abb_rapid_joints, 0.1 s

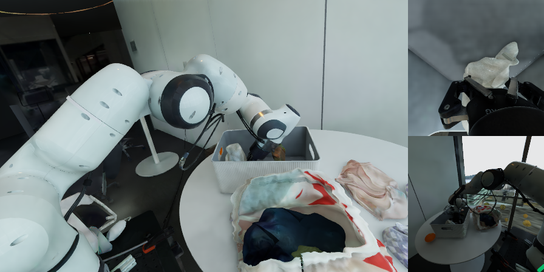R joints 6 58 7 -74 27 108 -134, 605 247 28, -41 46 -78, -76 -65 2, 87. Camera 188 -392 556, 36 85 -40, 87 -46 -20
MoveAbsJ [5.7,58.2,7.3,-74.0,27.2,108.3,-134.2], vmax, fine, tool0;
g_MoveTo 87.3;

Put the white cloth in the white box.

MoveAbsJ [6.2,61.0,7.0,-72.4,26.8,110.8,-135.0], vmax, fine, tool0;
g_MoveTo 88.0;
